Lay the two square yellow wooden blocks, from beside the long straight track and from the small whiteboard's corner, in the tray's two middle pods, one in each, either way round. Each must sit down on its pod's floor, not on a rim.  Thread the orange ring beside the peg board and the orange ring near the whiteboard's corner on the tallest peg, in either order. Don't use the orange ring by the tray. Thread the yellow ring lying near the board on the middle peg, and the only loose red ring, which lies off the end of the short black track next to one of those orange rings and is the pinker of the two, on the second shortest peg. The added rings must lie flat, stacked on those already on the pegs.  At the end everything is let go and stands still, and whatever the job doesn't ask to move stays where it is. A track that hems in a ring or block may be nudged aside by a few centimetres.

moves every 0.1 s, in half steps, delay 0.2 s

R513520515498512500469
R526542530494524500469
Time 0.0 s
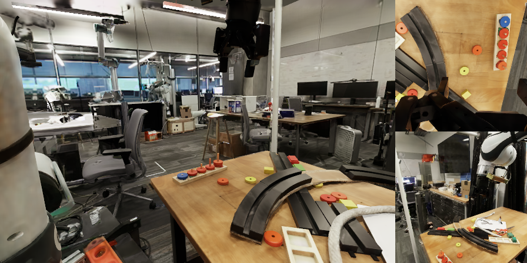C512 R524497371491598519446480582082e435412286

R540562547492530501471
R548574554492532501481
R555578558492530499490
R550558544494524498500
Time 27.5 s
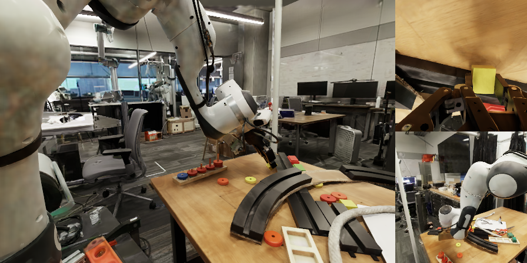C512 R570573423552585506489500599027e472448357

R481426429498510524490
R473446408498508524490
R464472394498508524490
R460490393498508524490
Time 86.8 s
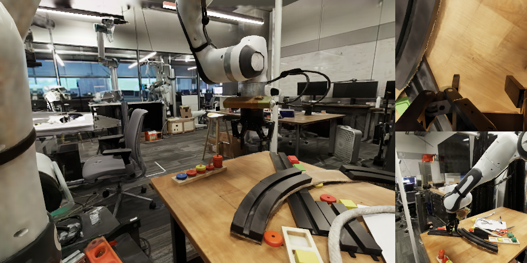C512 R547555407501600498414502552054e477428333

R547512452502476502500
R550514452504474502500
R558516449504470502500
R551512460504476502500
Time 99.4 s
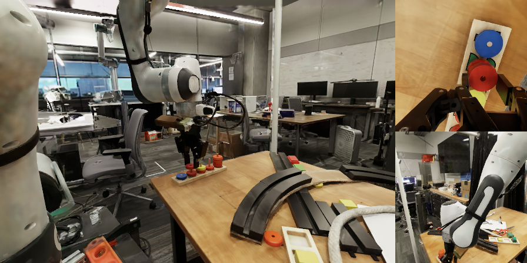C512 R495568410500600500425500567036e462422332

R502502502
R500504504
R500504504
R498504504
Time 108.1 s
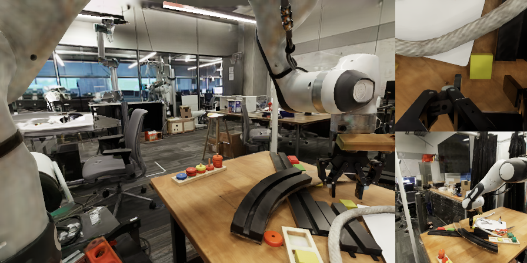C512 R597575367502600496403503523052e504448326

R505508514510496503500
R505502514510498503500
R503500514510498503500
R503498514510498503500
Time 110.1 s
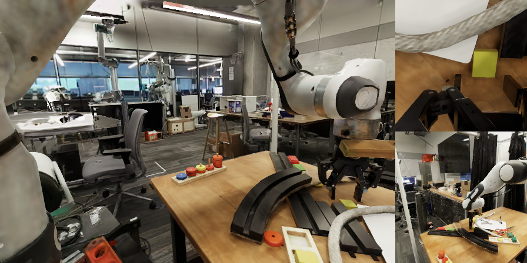C512 R598578368500600501402500521052e506450325

R491498483
R491498487
R489498489
R489498491
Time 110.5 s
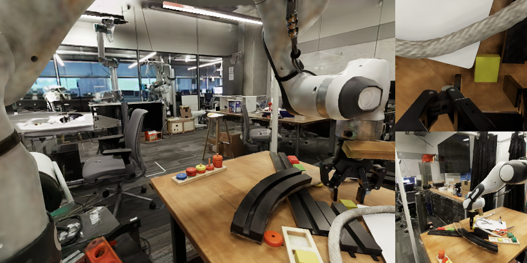C512 R598578367500600500402500521052e506450325

R489498491
R491496491
R493494492
R496492494
R498490498
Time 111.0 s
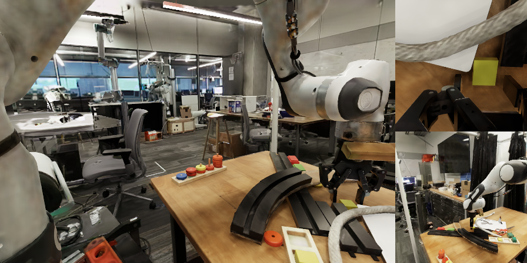C512 R597579366499600500402499521052e506449324

R498492500
R500496500
hold
hold
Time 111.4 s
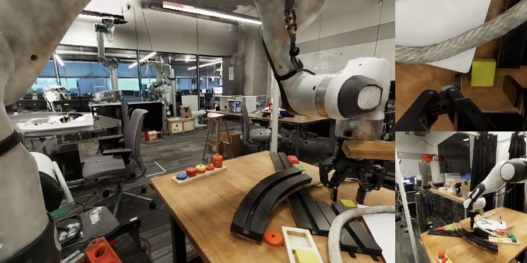C512 R597577365500600500402500521052e505448324

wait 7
R502504502
R502506502
R502506502500500500460
R502506502500500500460
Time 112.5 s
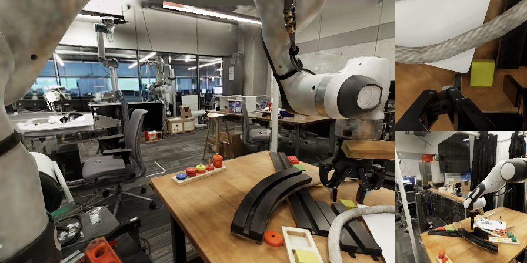C512 R597577365500600500402500521052e505448324

R502506502500500500460
R502506502500500500460
R500506500498500500469
R500506500498500500472
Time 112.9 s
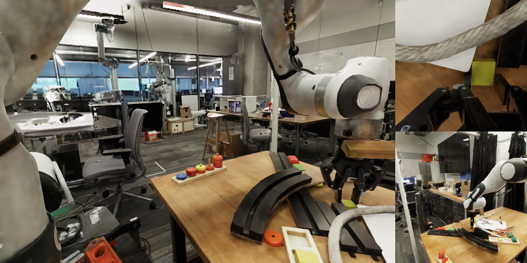C512 R597577365500600500402500521029e505448324

R500506500498500500472
R500506500500500500472
R500506500
R500506500
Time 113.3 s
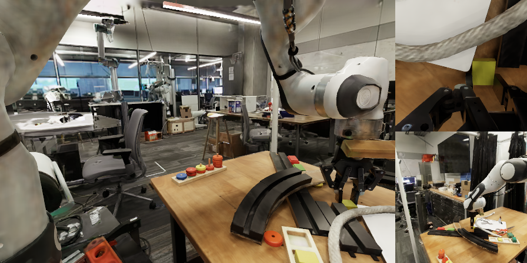C512 R597577365501600500402501521027e505448324

R500506500
R500506500
R500506500
R500506500
R500506500
R500506500
R500506500
R500506500
R500506500
R500506500
R500506500
R500506500
R500506500
R500506500
R500506500
R500496506
R503486512
R503458512
R503428512
R483392491
R461362467
R435376441
R414404420
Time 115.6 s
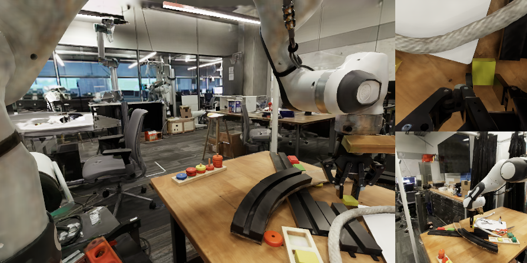C512 R598573367502600501402502521027e503446324

R399436409498502506490
R410458425
R414466428
R416468430
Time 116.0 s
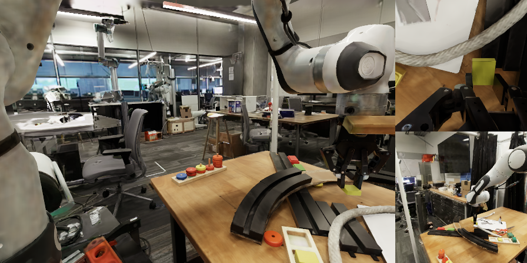C512 R591563358500600499402501522027e497436320

R414468424
R427466435
R425464434
R423464434
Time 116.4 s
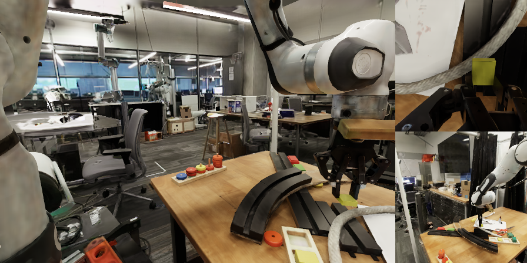C512 R582564349499600498403499522027e491430316

R416466426
R427466439
R425466436
R423466436
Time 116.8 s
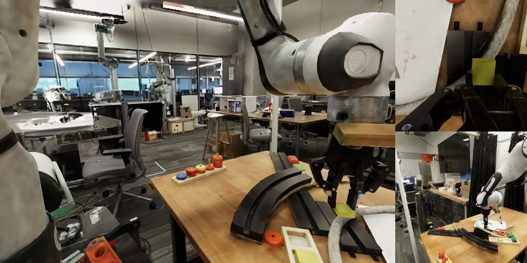C512 R573564340499600498403499523027e486426312

R416468428
R429468439
R427470437
R425470436
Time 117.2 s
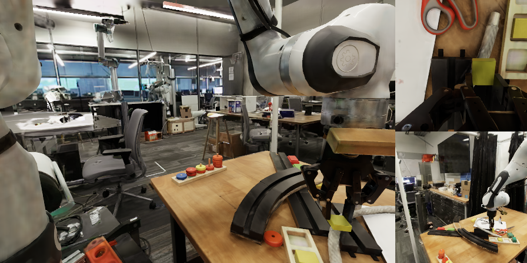C512 R565564331498600498403499523027e481422308

R418472430
R429472441
R434484445
R438494451
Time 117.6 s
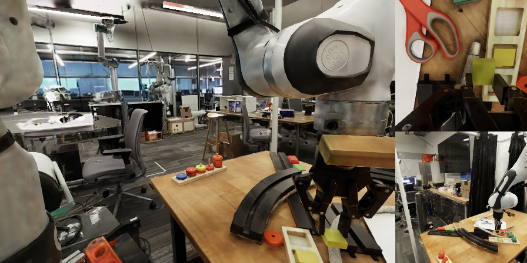C512 R556564322498600498403498523027e475418305

R442502454
R449504460
R460498469
R472498480
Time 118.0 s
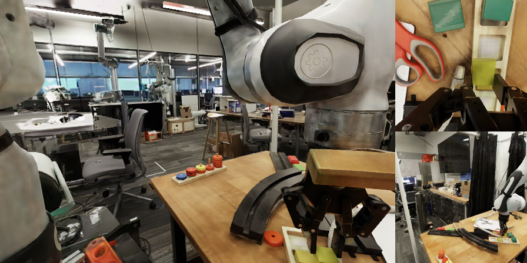C512 R549567315498600499403499523027e472417302

R481498487
R487498491
R489502493
R491506493
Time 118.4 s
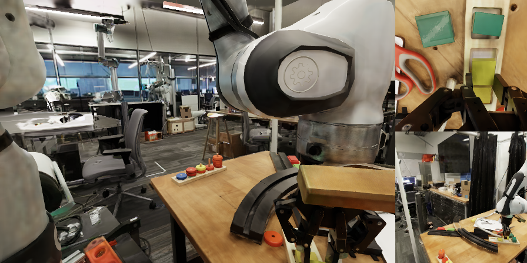C512 R545570312499600499403499523027e472417302

R493508492
R494510494
R496506494
R496498496
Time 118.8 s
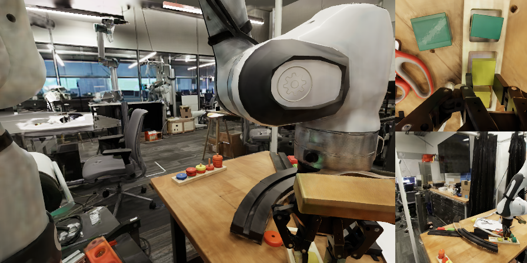C512 R545572312499600499403499523027e473417302

R498492496
R498488498
R498488498
R498488498
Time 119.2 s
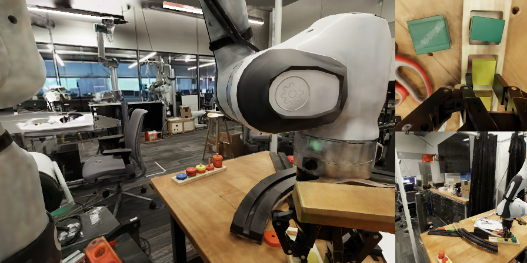C512 R544574311499600499403499523027e475418303

R498488498
R496488500
R494488502
R494490502
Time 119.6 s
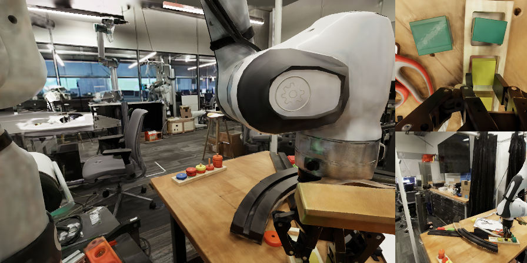C512 R545574311499600499402500522027e475418302

R494492502
R496496500
hold
hold
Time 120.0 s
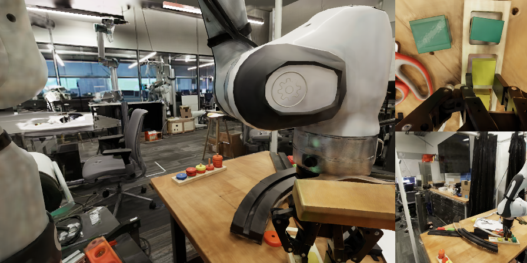C512 R544572311500600500402500522027e474417302

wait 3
R502502500500504500490
R502504498500506500490
R502508498500506500490
R502512498
